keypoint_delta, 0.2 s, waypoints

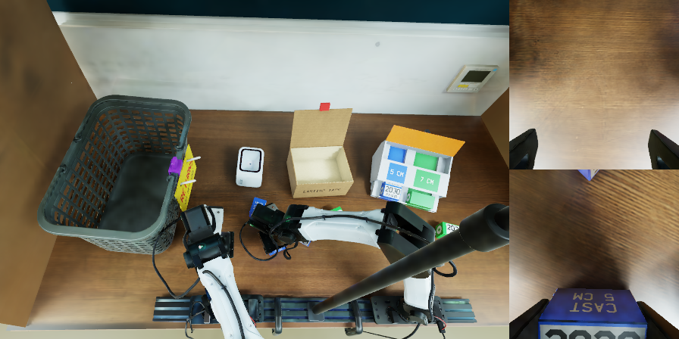R 98 907 320, -8 97 22, 90 -2 43, 57. L -84 836 285, -1 91 42, 100 0 2, 75. Camera 940, 3 84 54, 100 -4 0

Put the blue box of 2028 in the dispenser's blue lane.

R498463502498497504488501499 L500500500505500500496500500
